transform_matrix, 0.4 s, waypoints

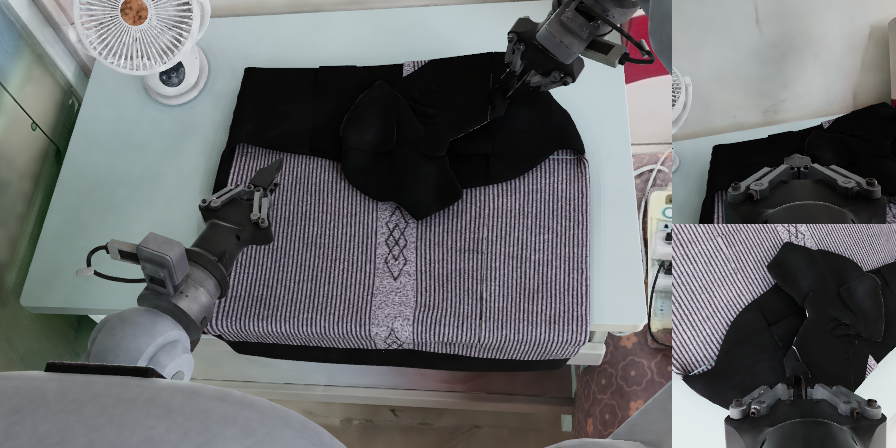R 615 -201 119, 14 42 -90, 45 78 44, 9. L 495 66 147, 93 -30 -24, -31 -95 0, 0. Camera 15 -195 891, 46 21 -86, 11 -98 -18
right matrix: -0.882 0.451 0.135 0.615 0.463 0.778 0.424 -0.201 0.086 0.437 -0.896 0.119; gripper: 0.009
left matrix: 0.224 -0.307 0.925 0.495 -0.075 -0.952 -0.297 0.066 0.972 -0.002 -0.236 0.147; gripper: 0.000

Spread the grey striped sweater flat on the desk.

right matrix: -0.885 0.449 0.120 0.612 0.455 0.785 0.421 -0.200 0.095 0.427 -0.899 0.120; gripper: 0.000
left matrix: 0.213 -0.363 0.907 0.500 -0.085 -0.932 -0.353 0.005 0.973 -0.002 -0.229 0.123
